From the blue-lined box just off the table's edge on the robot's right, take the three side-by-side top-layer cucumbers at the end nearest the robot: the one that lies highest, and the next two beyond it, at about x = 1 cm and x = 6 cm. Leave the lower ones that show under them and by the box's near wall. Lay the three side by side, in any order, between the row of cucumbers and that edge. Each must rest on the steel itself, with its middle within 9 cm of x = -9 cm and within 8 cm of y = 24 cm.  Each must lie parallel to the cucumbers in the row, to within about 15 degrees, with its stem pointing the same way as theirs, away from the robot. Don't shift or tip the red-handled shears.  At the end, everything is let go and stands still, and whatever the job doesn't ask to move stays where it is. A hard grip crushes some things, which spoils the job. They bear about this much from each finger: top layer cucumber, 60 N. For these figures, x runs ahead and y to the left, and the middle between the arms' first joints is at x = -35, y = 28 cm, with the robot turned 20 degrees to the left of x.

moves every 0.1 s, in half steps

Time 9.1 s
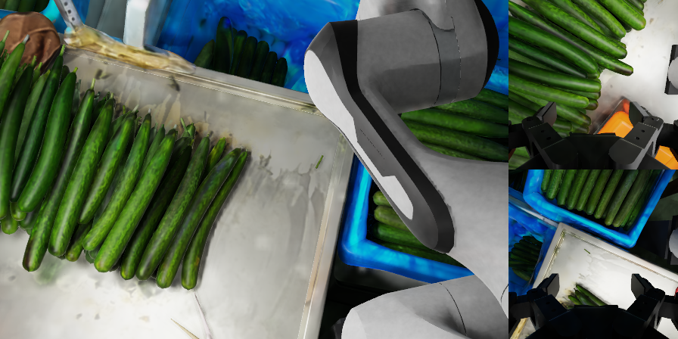C571 R541703349500600500519500402085e565620232 L403705320499600499521499402085e429619205

R507506498500502500461
R512510497498504499461
R530526490496508499465
R548542484493512500474
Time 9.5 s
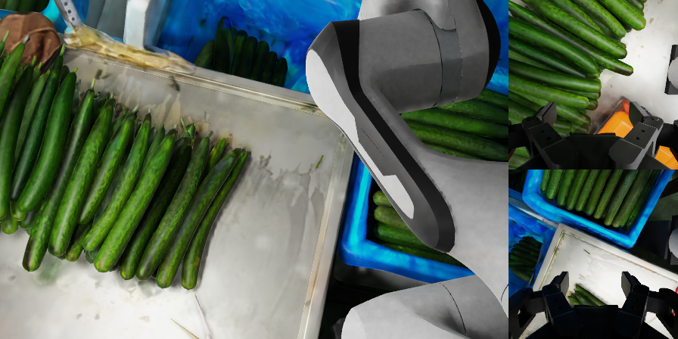C571 R542704348500600499517499402058e565620232 L403705320499600499521499402085e429619205

R574568476491518498483
R591586469490522497492
R612606462488526496500
R623620458486530495500
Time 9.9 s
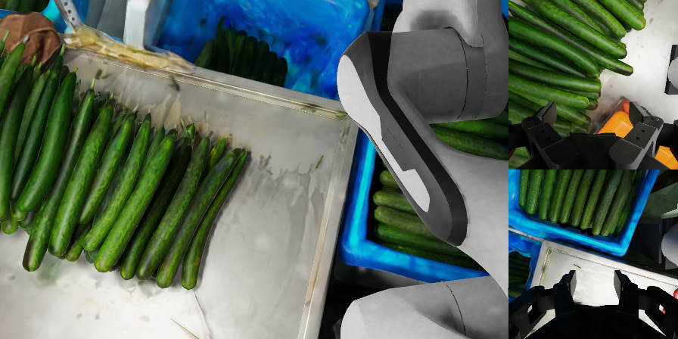C571 R554715344499600493506493400046e563620233 L403705320499600499521499402085e429619205

R626632453486530495500
R626640450485530496500
R621646447487528497500
R617648446487526497500
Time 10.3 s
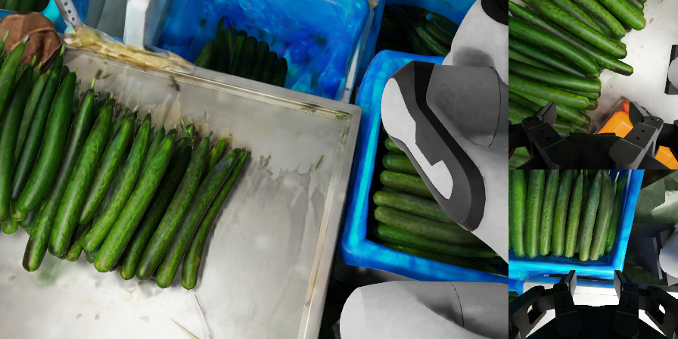C571 R572734337499599487489487402046e560618239 L403705320499600499521499402085e429619205

R611654444488522496500
R602658442488520496500
R585654444490516497500
R570650448491512498500
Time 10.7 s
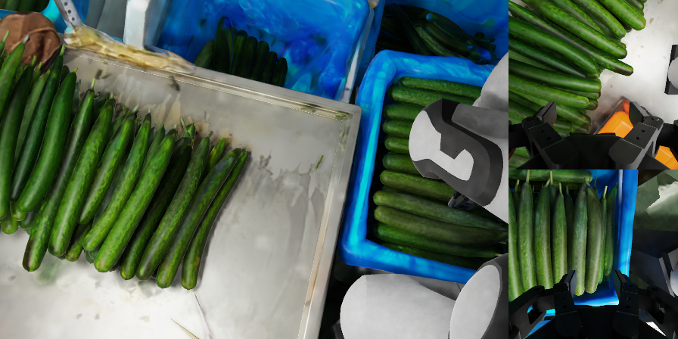C571 R586754329498599484476484404046e561613255 L403705320499600499521499402085e429619205

R552632459492506497500
R537616465492502497500
R524590475494500498500
R516568482
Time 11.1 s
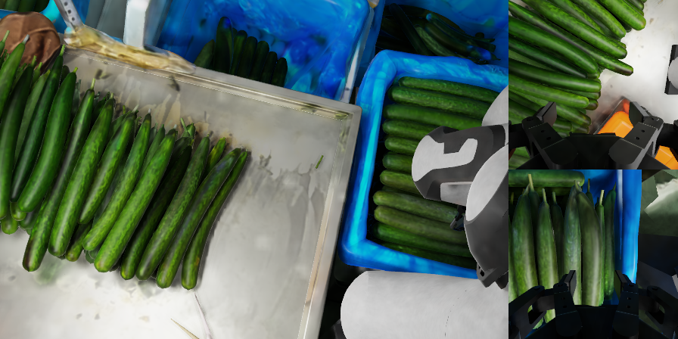C571 R590769324498598481473482406046e566613274 L403705320499600499521499402085e429619205

R513542490
R512524497
R513512500
R510508500
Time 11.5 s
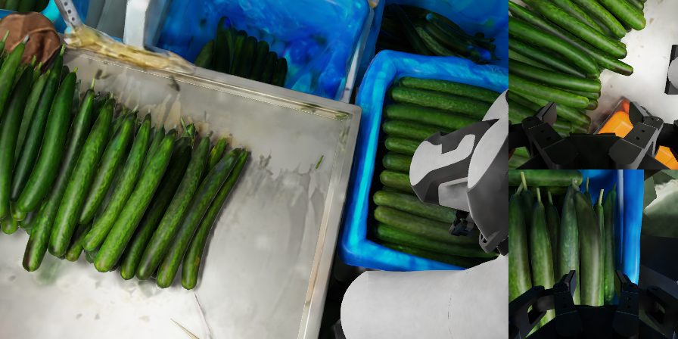C571 R591772324498598480473481406046e567613280 L403705320499600499521499402085e429619205

R508506499
R508508499
R508508496
R507506498
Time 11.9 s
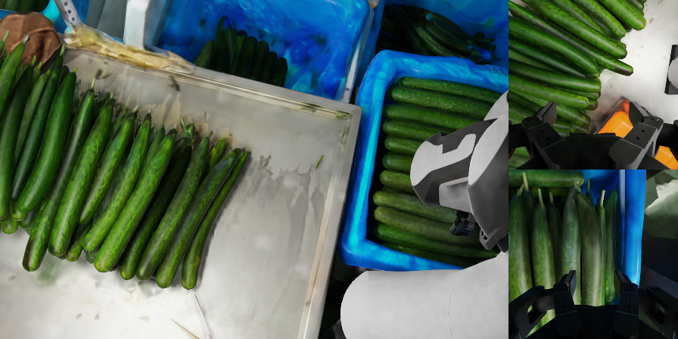C571 R591773324498598481473481406046e567614281 L403705320499600499521499402085e429619205

R505504496
hold
hold
hold
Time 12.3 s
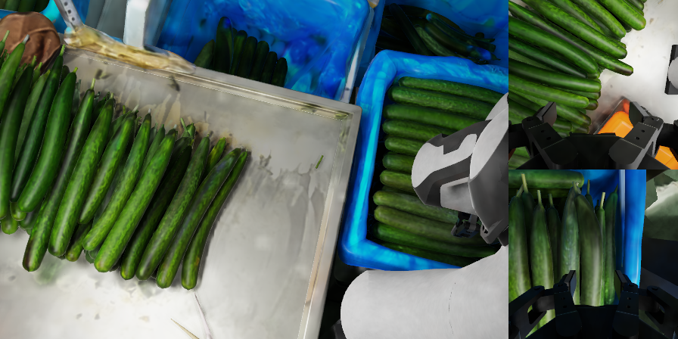C571 R592773323498598480474481405046e568614282 L403705320499600499521499402085e429619205

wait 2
R497506500
R497512500503500500500
R495524496506500499500
R494536491
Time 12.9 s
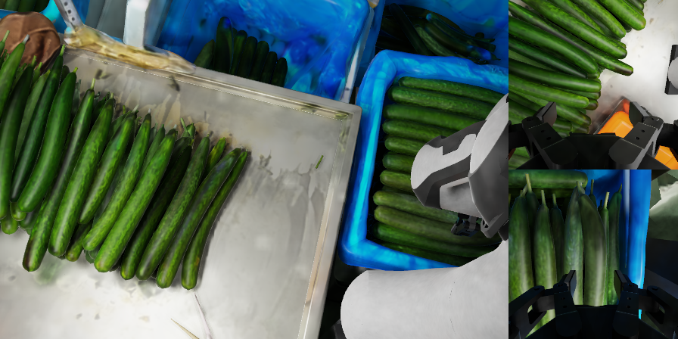C571 R592774324499598482474482405046e568614283 L403705320499600499521499402085e429619205

R492544484
R492548481503500500500
R492546484
R494544485
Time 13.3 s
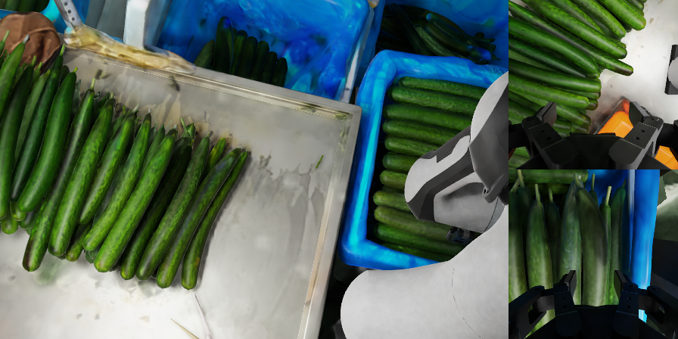C571 R591781323500599485475485404046e570617292 L403705320499600499521499402085e429619205

R494538488
R494532491
R494524495
R494518498
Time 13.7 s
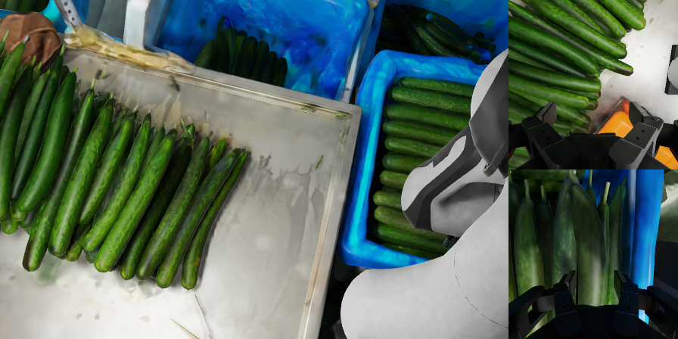C571 R591785321500599484475485404046e572619298 L403705320499600499521499402085e429619205

R496514502
R496510502
R496508502
R496506502
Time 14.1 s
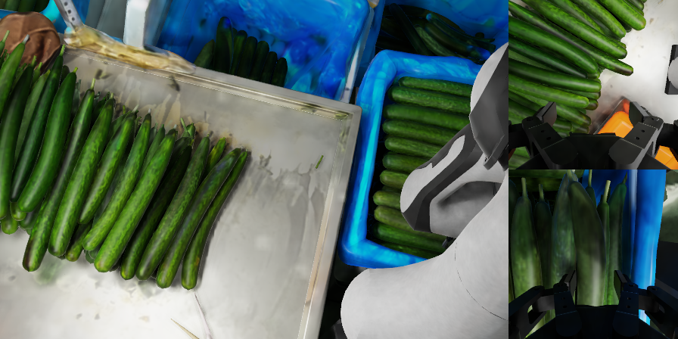C571 R591786321500599484475485404046e573620300 L403705320499600499521499402085e429619205

R496504502
R495504504
R496502505
R498502503
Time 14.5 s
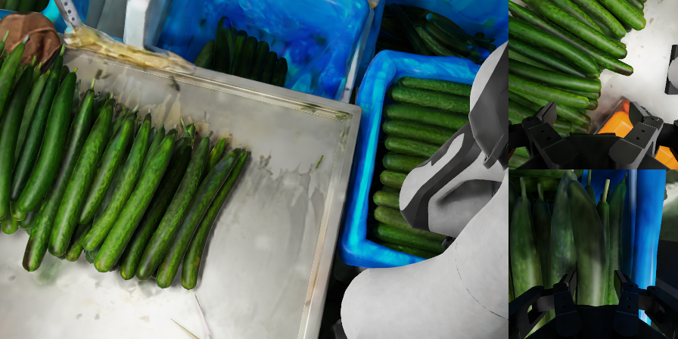C571 R591786321499599484474485405046e573620300 L403705320499600499521499402085e429619205

R498502503
R498502503
R498502503
hold
